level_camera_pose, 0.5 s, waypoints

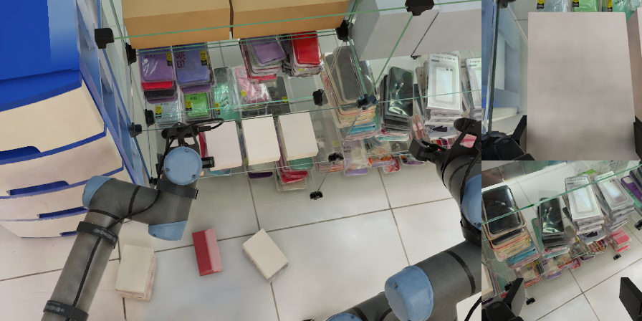R 442 863 395, 20 75 64, 95 0 -30, 88. L -101 1169 475, -6 92 38, 99 0 16, 85. Camera 1527, 3 92 39, 100 -4 0
R611716349520575564595500470088 L475792369494592538599500516085

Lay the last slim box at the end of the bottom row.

L474796373494592538599500516072
